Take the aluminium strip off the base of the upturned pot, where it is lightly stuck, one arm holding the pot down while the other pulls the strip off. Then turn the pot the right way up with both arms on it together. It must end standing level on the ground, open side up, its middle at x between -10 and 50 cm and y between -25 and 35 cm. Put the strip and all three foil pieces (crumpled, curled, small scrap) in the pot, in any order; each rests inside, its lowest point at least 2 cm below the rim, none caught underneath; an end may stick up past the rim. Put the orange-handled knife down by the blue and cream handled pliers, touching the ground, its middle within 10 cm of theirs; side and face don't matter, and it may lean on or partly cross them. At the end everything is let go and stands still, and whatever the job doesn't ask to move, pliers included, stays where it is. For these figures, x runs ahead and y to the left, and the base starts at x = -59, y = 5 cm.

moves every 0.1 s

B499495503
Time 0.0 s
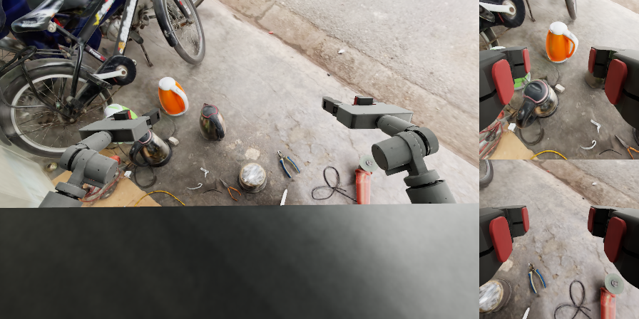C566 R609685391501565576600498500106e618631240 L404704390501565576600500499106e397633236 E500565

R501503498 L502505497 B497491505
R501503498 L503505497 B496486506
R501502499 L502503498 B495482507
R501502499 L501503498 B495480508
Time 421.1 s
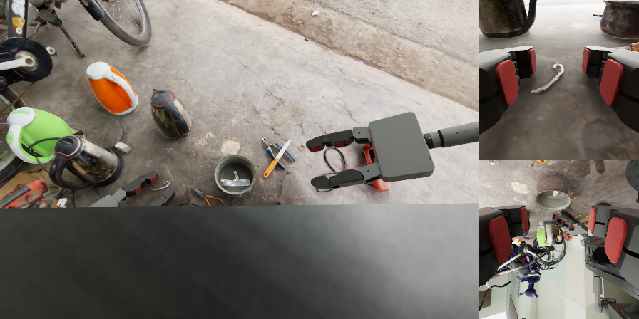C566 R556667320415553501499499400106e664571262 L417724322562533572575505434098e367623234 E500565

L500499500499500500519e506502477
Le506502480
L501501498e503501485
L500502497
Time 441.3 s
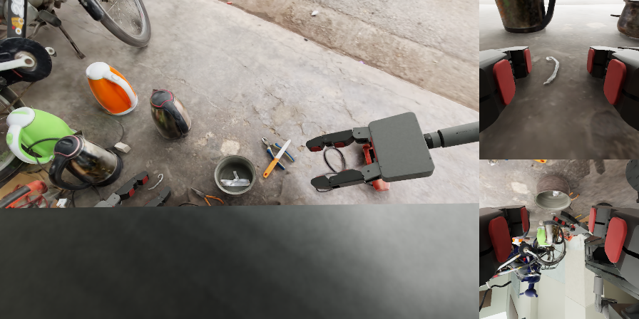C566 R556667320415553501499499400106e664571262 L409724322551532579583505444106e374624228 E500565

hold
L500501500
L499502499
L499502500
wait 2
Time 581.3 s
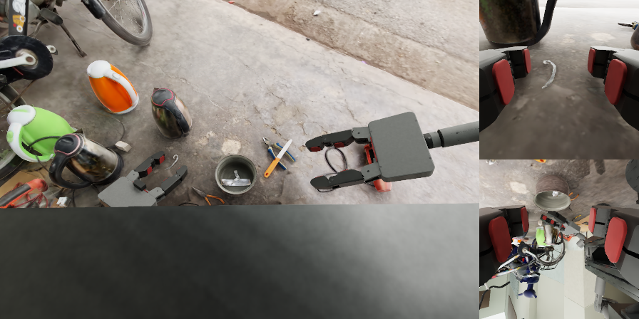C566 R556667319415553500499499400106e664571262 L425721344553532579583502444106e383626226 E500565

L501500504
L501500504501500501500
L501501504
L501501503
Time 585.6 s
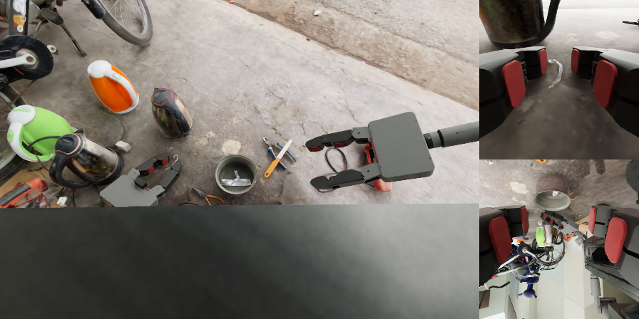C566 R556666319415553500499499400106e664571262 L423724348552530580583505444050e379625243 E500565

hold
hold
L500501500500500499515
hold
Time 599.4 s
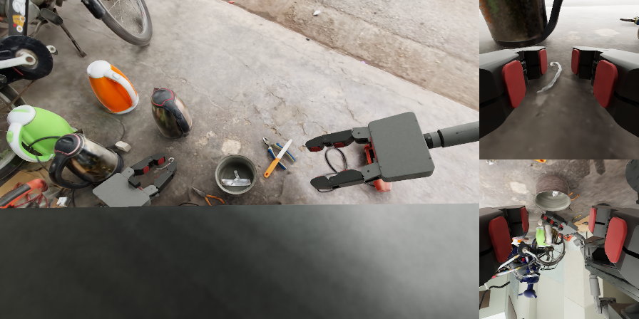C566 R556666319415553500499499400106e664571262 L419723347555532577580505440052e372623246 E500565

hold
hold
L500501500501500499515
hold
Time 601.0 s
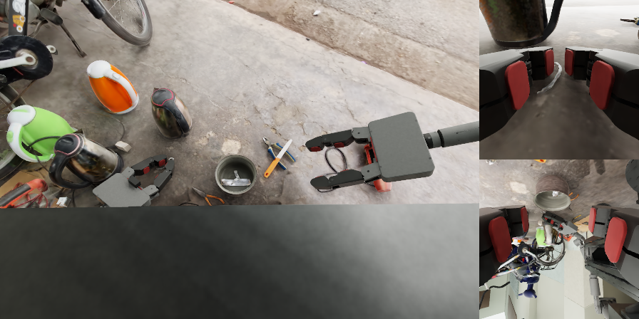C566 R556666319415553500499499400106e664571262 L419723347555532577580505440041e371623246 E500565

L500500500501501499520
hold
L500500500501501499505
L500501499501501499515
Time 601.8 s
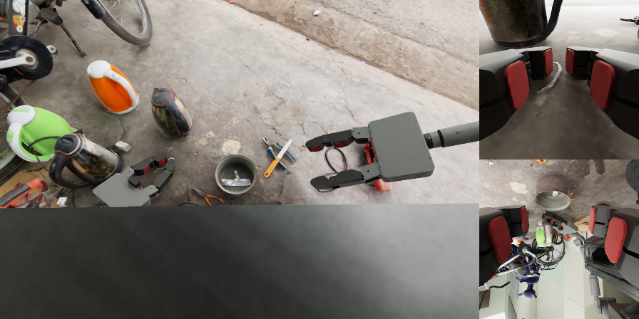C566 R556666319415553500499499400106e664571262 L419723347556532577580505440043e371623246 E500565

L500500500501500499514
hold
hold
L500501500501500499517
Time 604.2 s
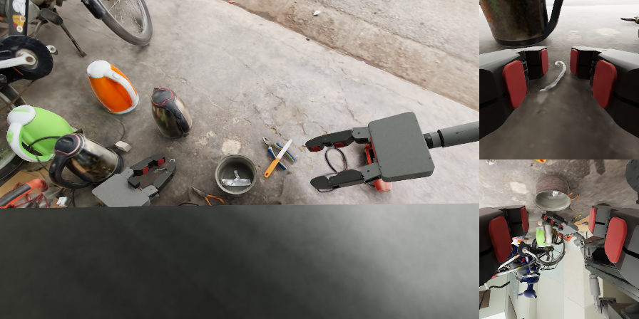C566 R556666319415553500499499400106e664571262 L419724347555532577580505440045e371623246 E500565

hold
L500500500500500500510
hold
L500500500500500500509
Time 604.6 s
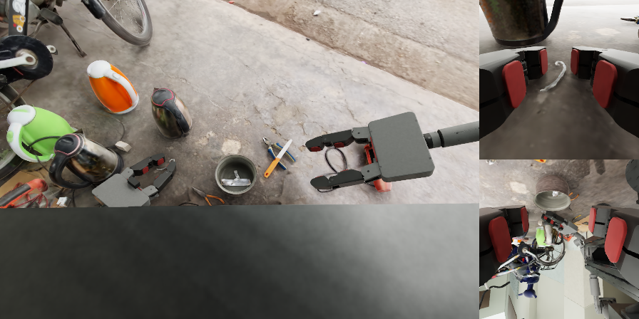C566 R556666319415553500499499400106e664571262 L419723347555532577580505440049e371623246 E500565

hold
hold
L500500500501500500508
hold
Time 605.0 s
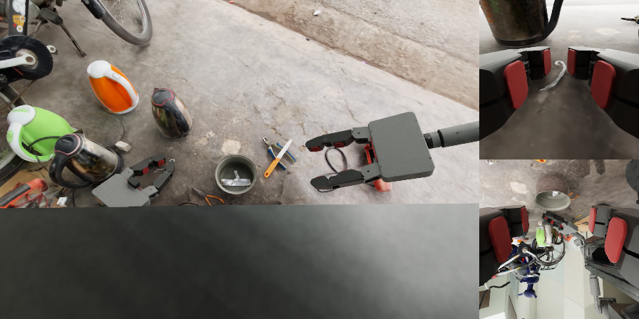C566 R556666319415553500499499400106e664571262 L418724347555532577580505441045e371623246 E500565

L499500501500500499508
hold
hold
hold
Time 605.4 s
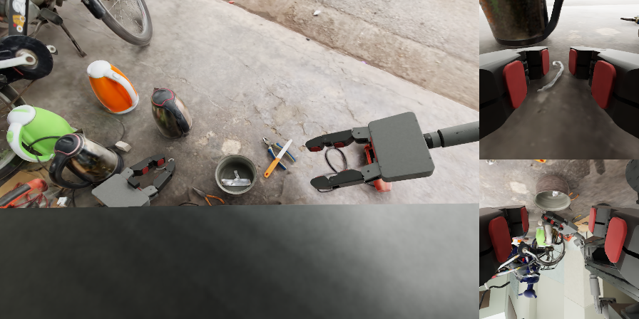C566 R556666319415553500499499400106e664571262 L418724347555532577580505440047e371623246 E500565

hold
hold
hold
hold
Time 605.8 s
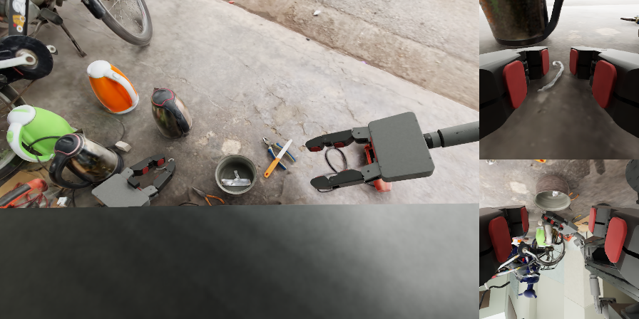C566 R556666319415553500499499400106e664571262 L418724347555532577580505440047e371623246 E500565

hold
L500501500501501500506
hold
hold
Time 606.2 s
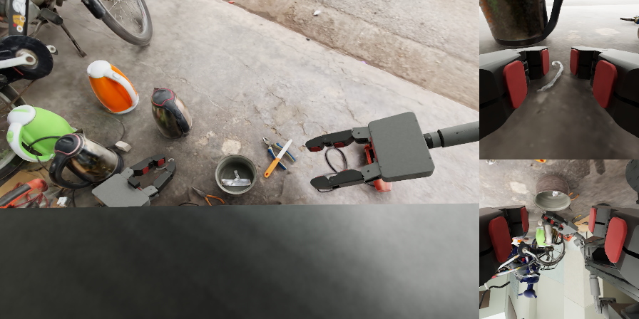C566 R556666319415553500499499400106e664571262 L419724347555532577580505440047e371623246 E500565

hold
hold
hold
L500498500500500500540
L500496500500500500540
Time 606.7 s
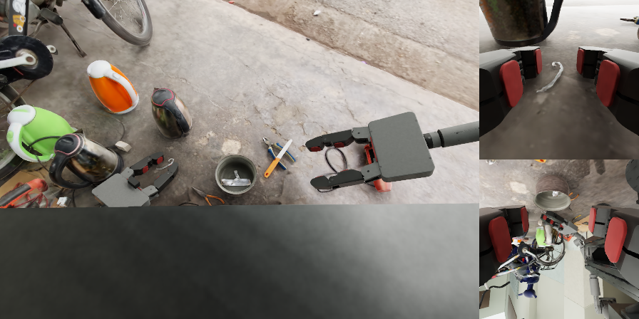C566 R556666319415553500499499400106e664571262 L419723347556532577580505440082e371623245 E500565

L500497501500500500535
L501497502500500501518
L503498503500500501506e508507465
L503498503e508510465
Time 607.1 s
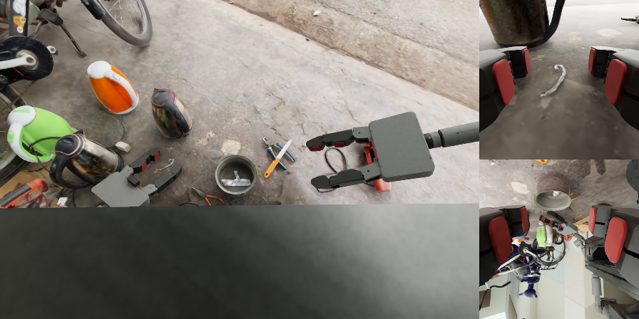C566 R556667320415553501499499400106e664571262 L418723348555533577580506440106e372624240 E500565

R501502500 L504502499
L504501501
L503500503
L502500503
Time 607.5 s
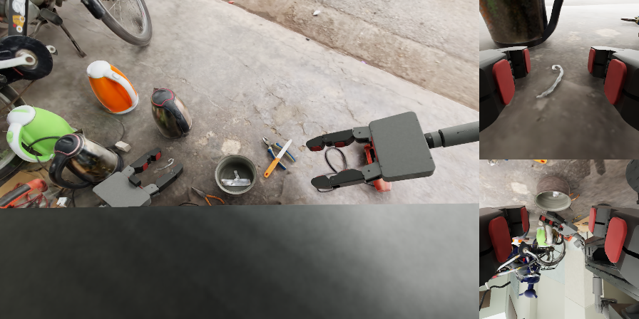C566 R556666320415553501499499400106e664571262 L420723348555533577580505440106e373625237 E500565

L502500503
L503500503
L503500503
L503501503
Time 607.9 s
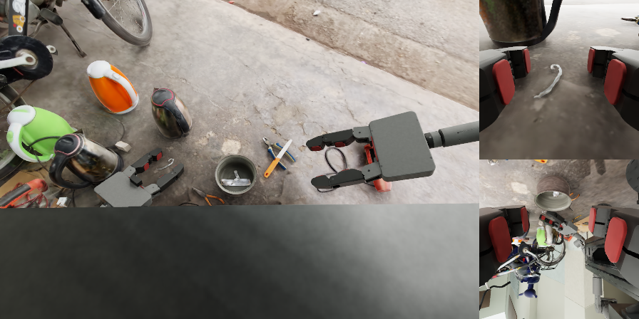C566 R556666320415553501499499400106e664571262 L421723348555533577580505440106e374625238 E500565

L502501502
L501501502
L501502500
L500502500
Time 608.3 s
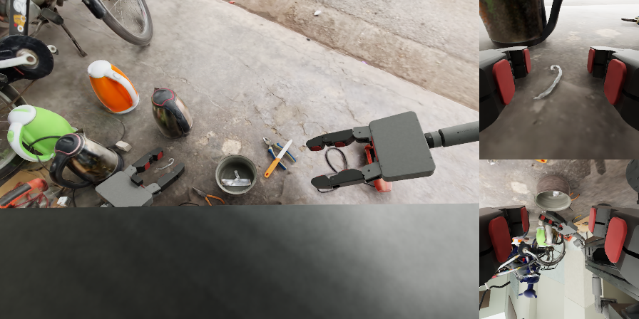C566 R556666320415553501499500400106e664571262 L421723349555533577580505440106e374624240 E500565

L499502500
L499502499
L499502499
L499502500
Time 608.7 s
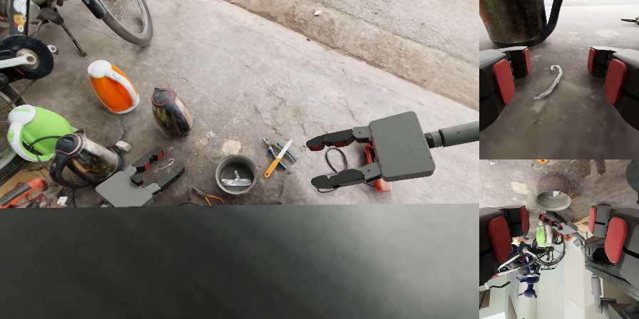C566 R556666320415553501499499400106e664571262 L421723349555532577580505440106e373624242 E500565

hold
hold
Le504502497
L499502499e504502497
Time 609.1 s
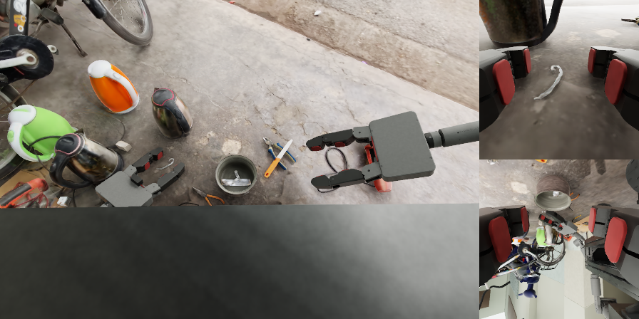C566 R556666320415553501499500400106e664571262 L421723349555532577580505440106e374624243 E500565

L501502499
Le501501496
Le501502495
Le502502494
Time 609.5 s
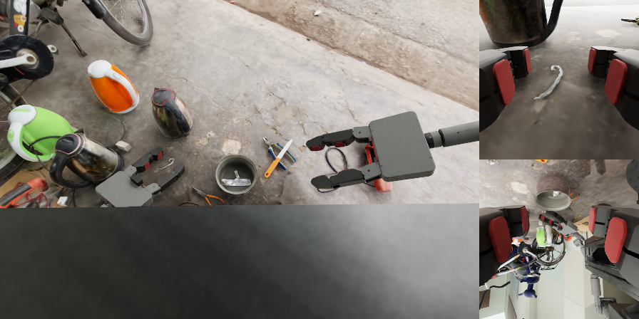C566 R556666320415553501499500400106e664571262 L421723349555532577580505440106e374624244 E500565

Le502502494
Le501502494
Le501502494
L499500499
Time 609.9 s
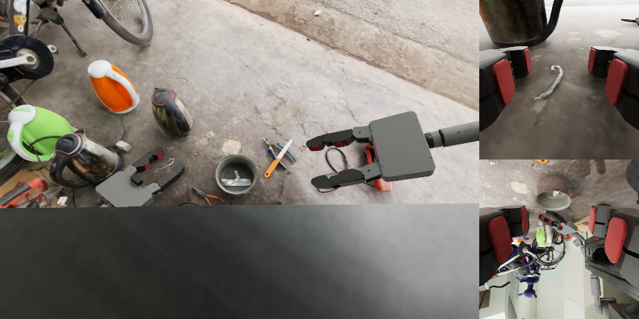C566 R556666320415553501499500400106e664571262 L421723349555532577580505440106e374624244 E500565

L498499499
L498500500499500500460
L498501501499500500460e501501497
L499502501500500500511
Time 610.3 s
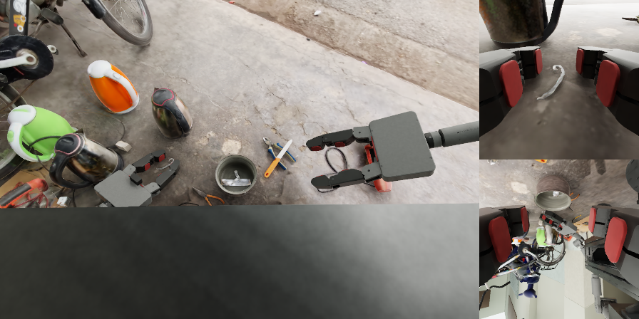C566 R556666320415553501499500400106e664571262 L420723349555533576580505440062e374624241 E500565

L500502502
L500502502500500500506
L500502501
L499502500
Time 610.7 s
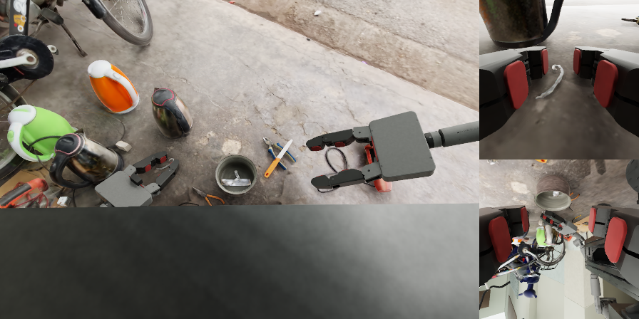C566 R556666320415553501499500400106e664571262 L421724349556533576580504440058e374624245 E500565

L499502500
L499502500
hold
L499502500
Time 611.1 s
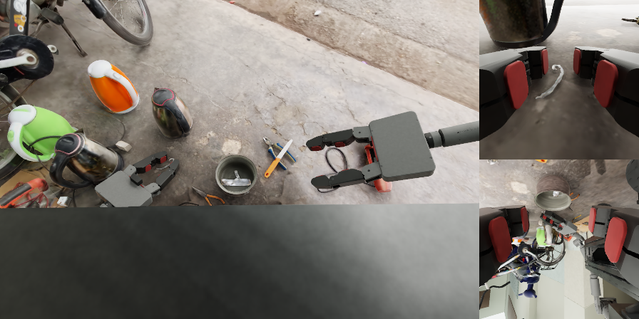C566 R556666320415553501499500400106e664571262 L421724349556533576580504440058e373623246 E500565

L500502500
hold
L499502500
L499502500
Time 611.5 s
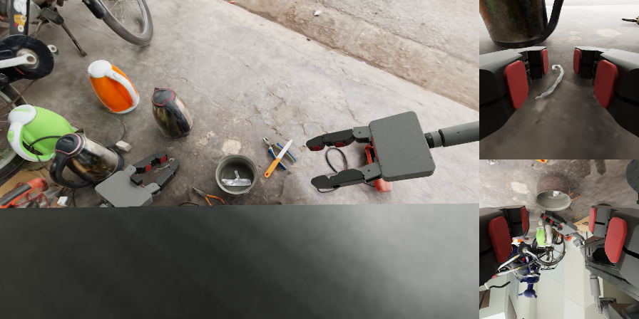C566 R556666320415553501499500400106e664571262 L421724349556533576580504440058e373623246 E500565

L499502500
L499502500
L499502500
L499502500
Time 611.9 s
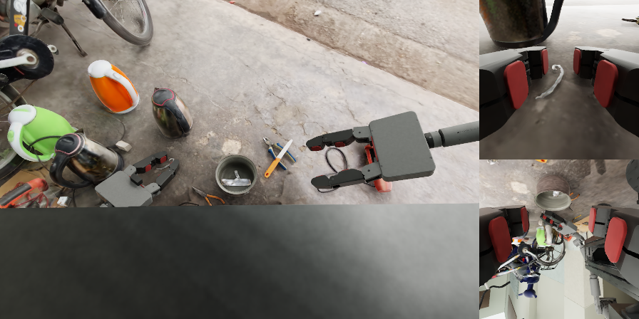C566 R556666320415553501499500400106e664571262 L421724349556533576580504440058e373623246 E500565

L498501500500500500490
L497500499500500500490
L498501499500500501516
hold
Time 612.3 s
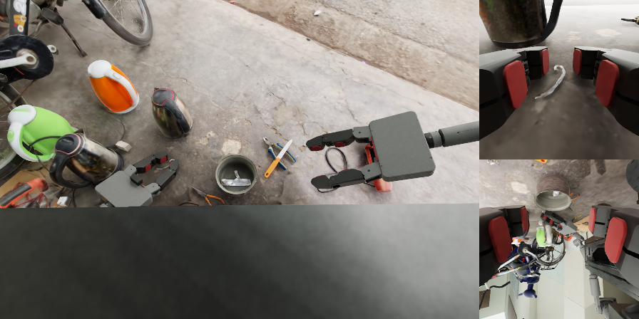C566 R556666320415553501499500400106e664571262 L421724349556533576580504440050e373623247 E500565

hold
hold
L499500500500500500508
hold
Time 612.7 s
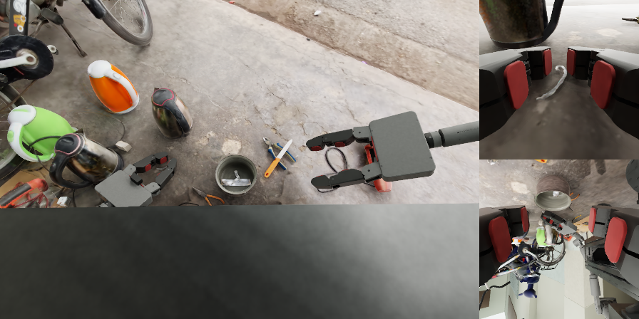C566 R556666320415553501499500400106e664571262 L420724350556533576580505440045e373623247 E500565

L500501500500500500512
hold
hold
L500500500500500500516
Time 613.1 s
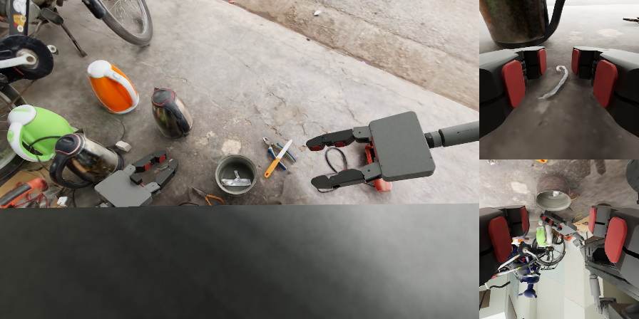C566 R556666320415553501499500400106e664571262 L420723350555533577580505440048e373623247 E500565

hold
L500500501500500500508
L500501500500500500510
hold
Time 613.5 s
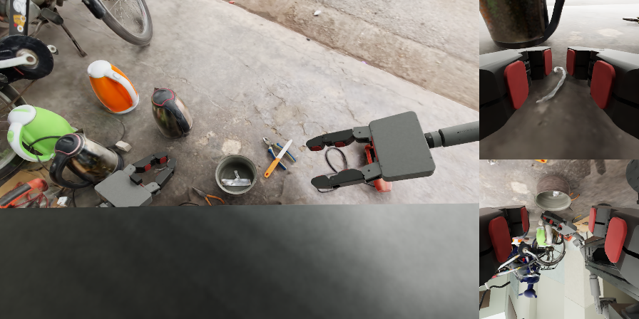C566 R556666320415553501499500400106e664571262 L420724350555533577580505440044e373623247 E500565

L500500500500500500513
hold
hold
L500501500500500500515
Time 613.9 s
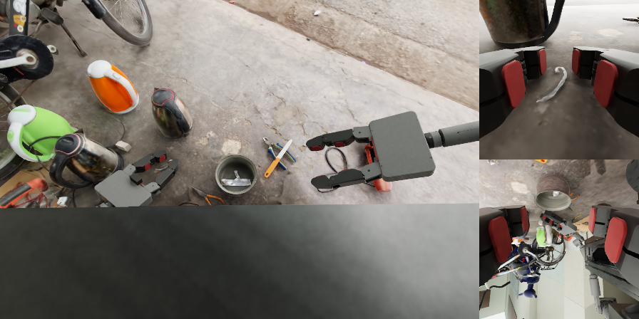C566 R556666320415553501499500400106e664571262 L420724350555533577580505440052e373623247 E500565

hold
hold
L500500500500500500515
hold
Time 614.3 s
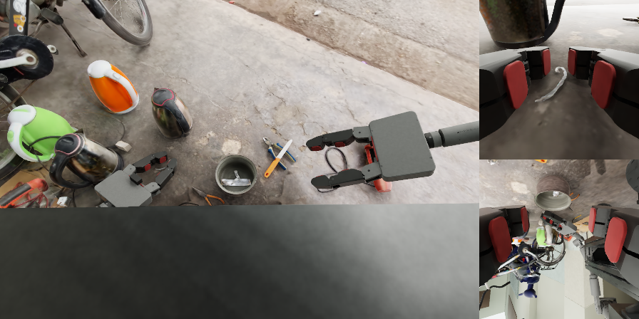C566 R556666320415553501499500400106e664571262 L420724350555533577580505440044e373623247 E500565

L500501500500500500509
L500500500500500500507
hold
L500501500500500500514
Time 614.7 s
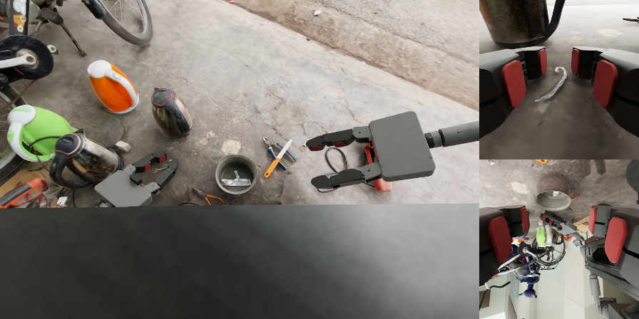C566 R556666320415553501499500400106e664571262 L420724350555533577580505440053e373623247 E500565

hold
hold
L500500500500500500513
hold
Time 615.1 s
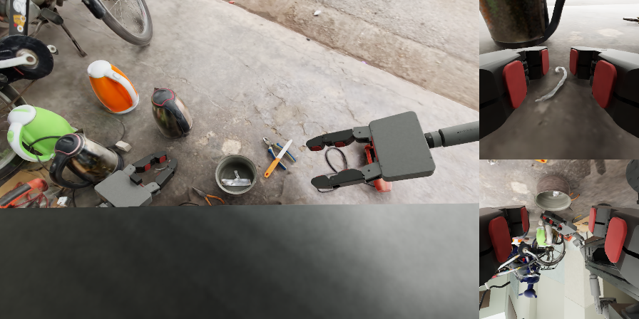C566 R556666320415553501499500400106e664571262 L420724350555533577580505440044e373623247 E500565

L500500500500500500507
L500500500500500500513
hold
L500501500500500500509
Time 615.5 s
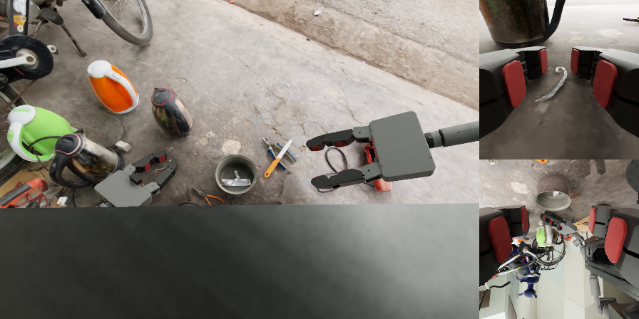C566 R556666320415553501499500400106e664571262 L420724350555533577580505440051e373623247 E500565

hold
hold
L500500500500500500515
L500500500
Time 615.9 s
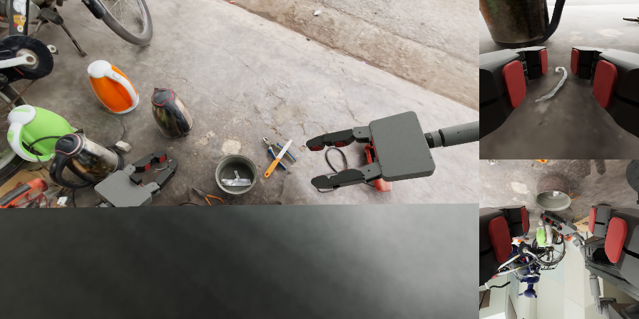C566 R556666320415553501499500400106e664571262 L420724350555533577580505440043e373623247 E500565

hold
L500501499500500500517
hold
L500500500500500500509
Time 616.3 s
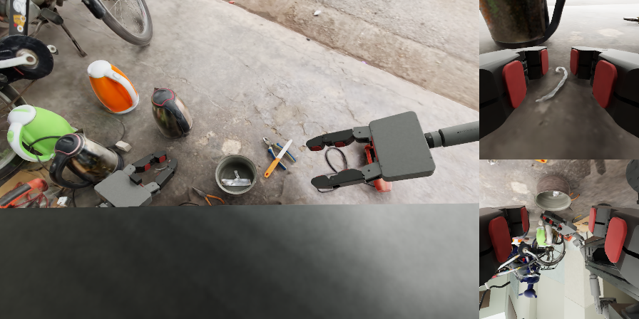C566 R556666320415553501499500400106e664571262 L420723350555533577580505440051e373623246 E500565

L500500500500500500507
hold
L500501500500500500513
hold
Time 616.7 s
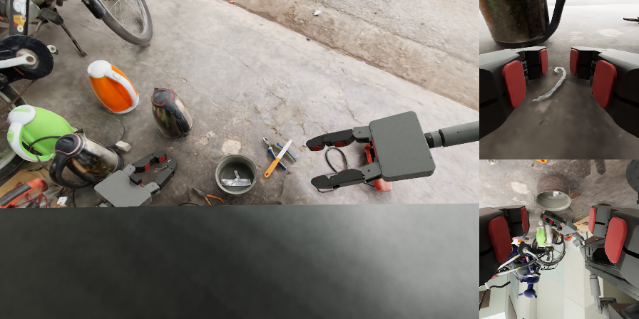C566 R556666320415553501499500400106e664571262 L420723350555533577580505440043e373623246 E500565

hold
L500500500500500500515
hold
L500501500500500500510
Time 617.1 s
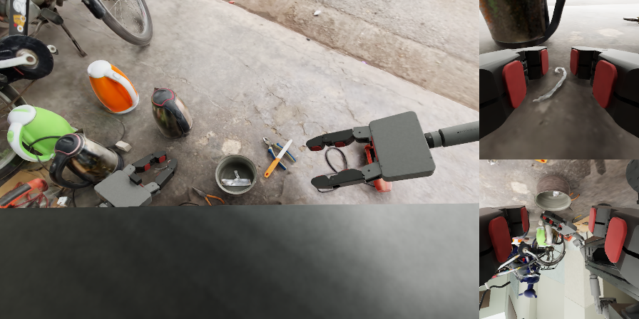C566 R556666320415553501499500400106e664571262 L420723350555533577580505440051e373623246 E500565

L500501500500500500507
hold
L500500500500500500514
hold
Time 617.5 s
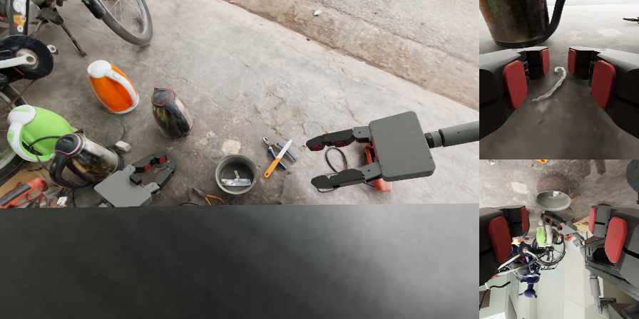C566 R556666320415553501499500400106e664571262 L420724350555533577580505440043e373623246 E500565

L500501500500500500506
L500501500500500500507
hold
L500500500500500500511
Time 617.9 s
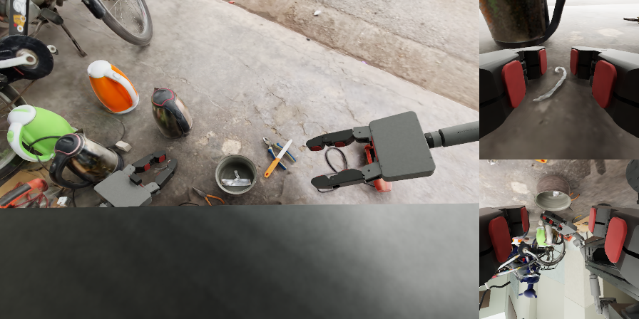C566 R556666320415553501499500400106e664571262 L420724350555533577580505440047e373623246 E500565

hold
L500501500500500500507
L500501500500500500506
hold
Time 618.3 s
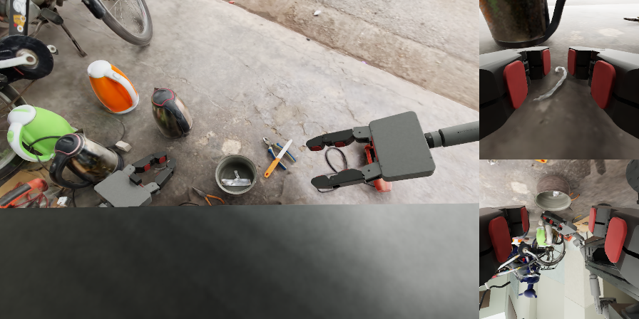C566 R556666320415553501499500400106e664571262 L419724350555533577580505440046e373623247 E500565

L501500499500500500512
L500500500
L500501499500500500508
L501502498
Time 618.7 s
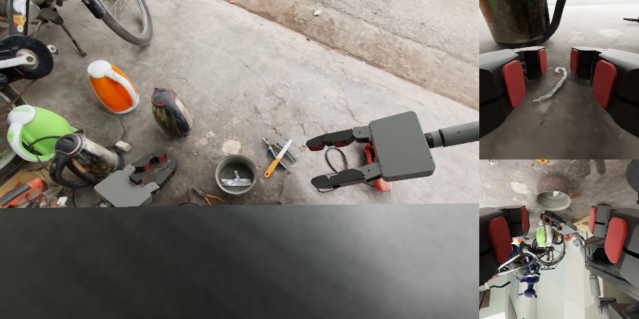C566 R556666320415553501499500400106e664571262 L420723350555533577580505440052e373623247 E500565

L501501499
L501501499500500500515
hold
L500501499500500500511
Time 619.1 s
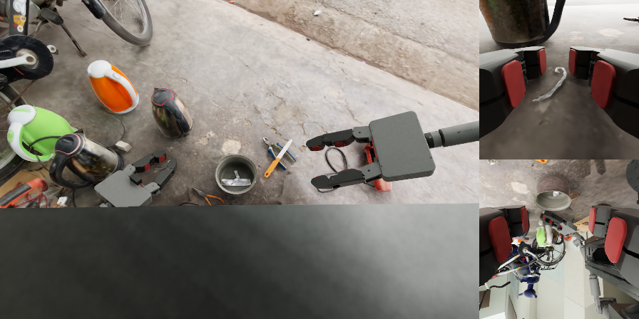C566 R556666320415553501499500400106e664571262 L420724350555533577580505441048e373623247 E500565

hold
L500501500500500500506
hold
hold
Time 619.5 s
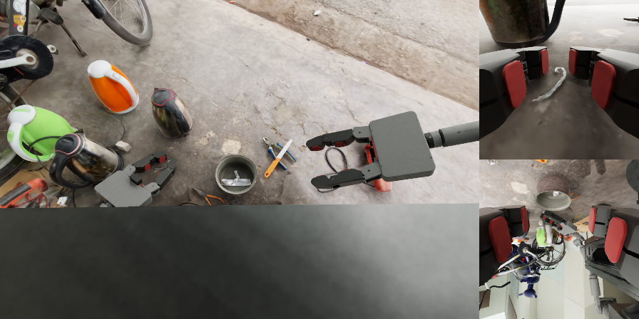C566 R556666320415553501499500400106e664571262 L420724350555533577580505441048e373623247 E500565

L500501499500501500507
hold
hold
hold
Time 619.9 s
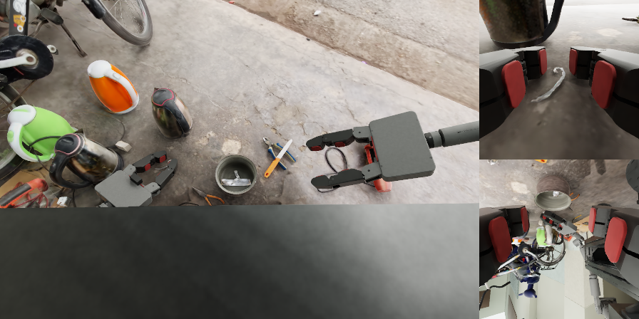C566 R556666320415553501499500400106e664571262 L420724350555533576580505440047e373623247 E500565

hold
L500500500500500500508
hold
L500501500500500500506
